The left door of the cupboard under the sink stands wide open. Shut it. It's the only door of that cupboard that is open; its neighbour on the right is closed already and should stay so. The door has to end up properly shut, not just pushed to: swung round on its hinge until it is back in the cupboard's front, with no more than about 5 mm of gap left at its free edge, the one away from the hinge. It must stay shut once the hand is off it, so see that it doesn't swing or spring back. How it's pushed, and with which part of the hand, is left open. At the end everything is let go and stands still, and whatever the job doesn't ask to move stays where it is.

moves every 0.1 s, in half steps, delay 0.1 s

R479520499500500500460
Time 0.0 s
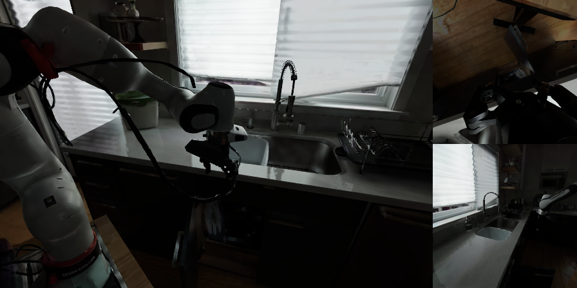C527 R495622406497600507420493560088e399509350

R456540497499498499460
R455542499499498499460
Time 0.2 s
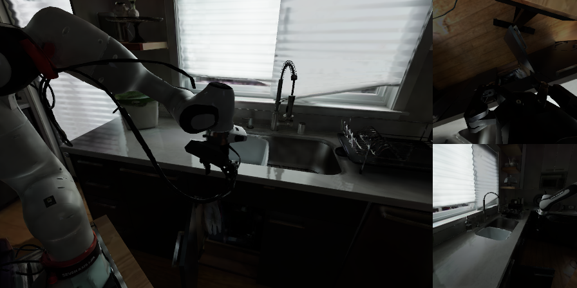C527 R493624406496600506420493559075e399509350

R443548499500498497460
R438550499498498496460
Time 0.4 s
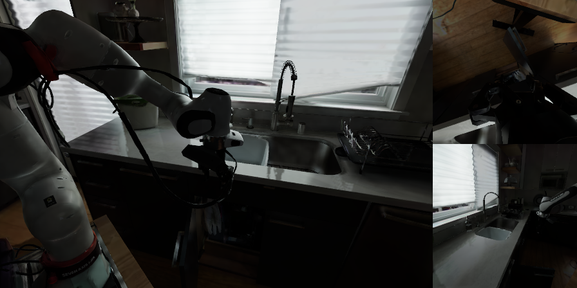C527 R490628406495600505419493558055e398509350

R431554498500500494460
R442542498500500494460
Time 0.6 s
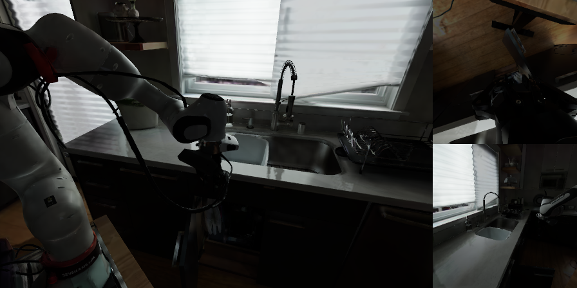C527 R485633406495600505419493558035e398509350

R442544495500500494466
R440546494500500494476
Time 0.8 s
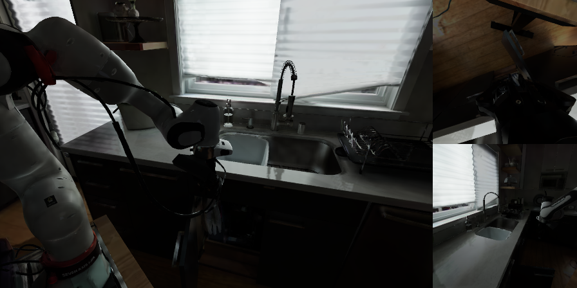C527 R481637406495600505418493557015e397509349

R435554494500500494486
R445544495
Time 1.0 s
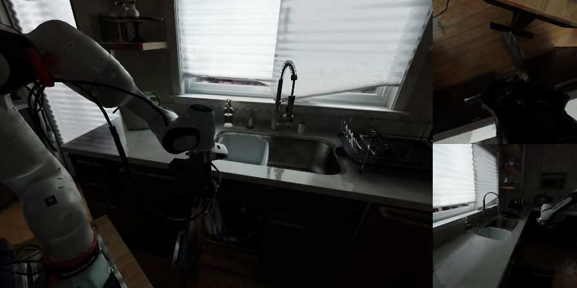C527 R477641405495600504418494557000e397509349

R443548496500500494500
R445552498500498494500
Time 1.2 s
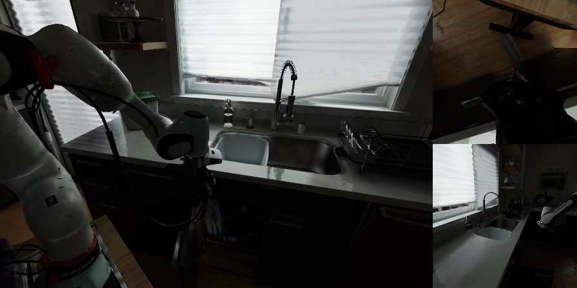C527 R473646405495600504418494557001e396509350

R439560498498498493500
R450550497
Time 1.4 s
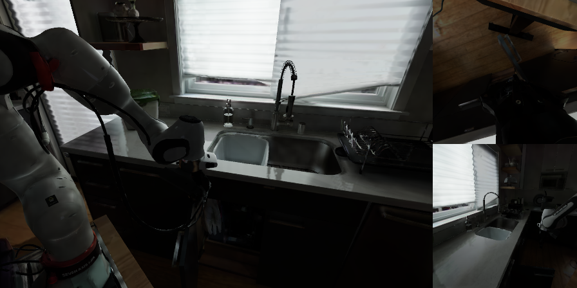C527 R468650405496600504417495556001e396509350

R452556499
R452562499498500496500
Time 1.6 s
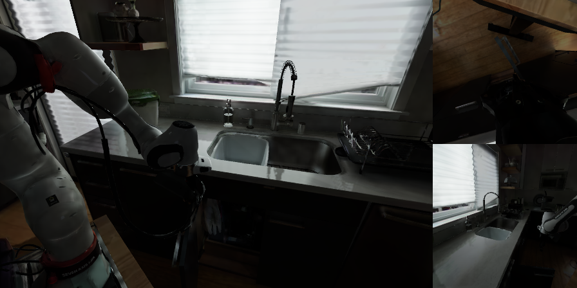C527 R464654404497600503417495555001e397509351

R449572499
R456560500
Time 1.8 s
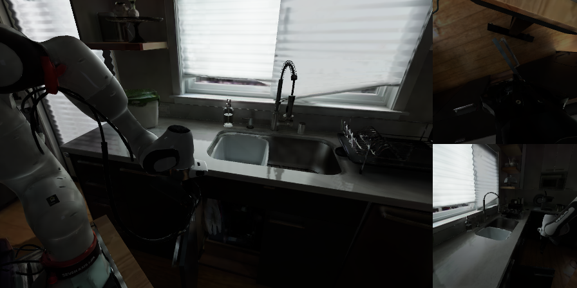C527 R461659404497600503417496555001e398509353

R458564501497500497500
R458568504
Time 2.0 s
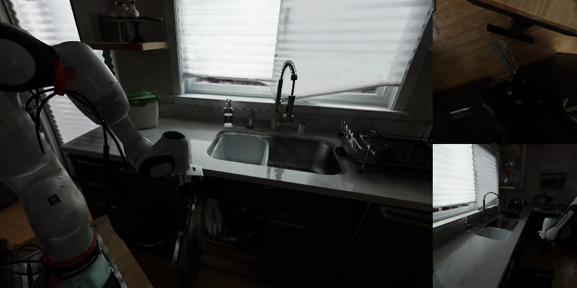C527 R457663403498600502416497554001e400510355

R454578506500500497500
R461566504
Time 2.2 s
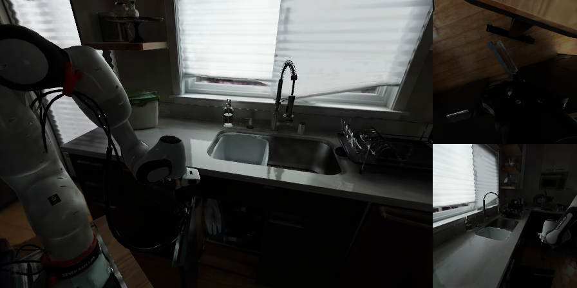C527 R454668404498600502416498554001e403511359

R462572503499500499500
R466578501
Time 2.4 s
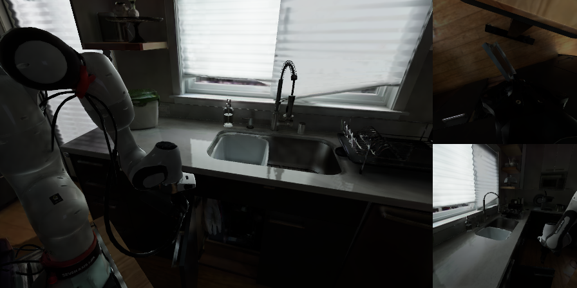C527 R451673404498600501416498554001e407512364

R463586501499496499500
R472574498
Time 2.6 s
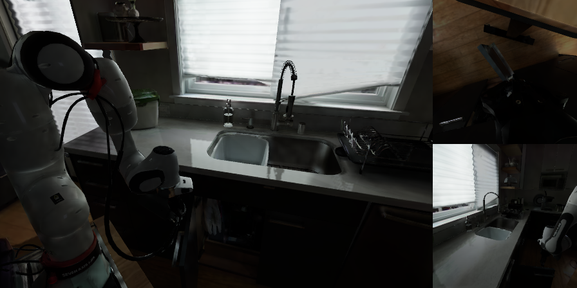C527 R448678404499600502416498555001e410514370

R477580495496494499500
R486584495
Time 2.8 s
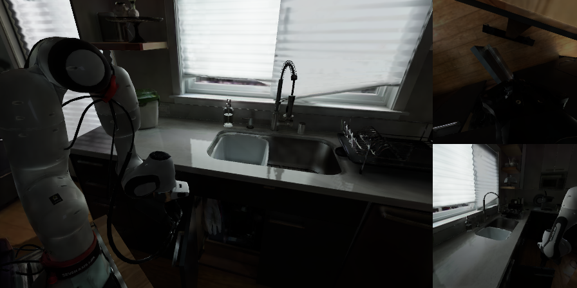C527 R444684404499600500415499553001e414517376

R489594498
R494576500
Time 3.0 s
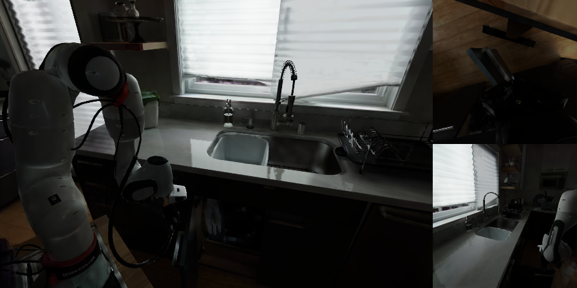C527 R442689403499600499415500552001e420521381

R496584502
R497588506
